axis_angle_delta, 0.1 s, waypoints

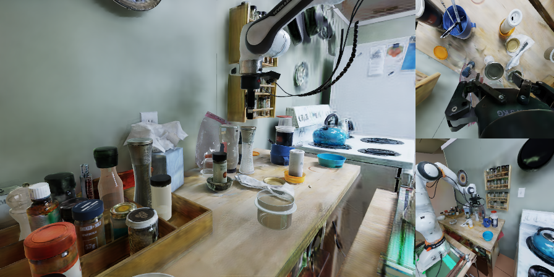R 547 3 222, 0 0 -100, -60 80 0, 87. Camera 79 723 301, 68 -70 -19, -72 -70 0

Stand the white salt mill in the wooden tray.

position: 0.1 0.2 -0.2; rotation: -0.09 0.17 -0.98 0.8; gripper: 8.7
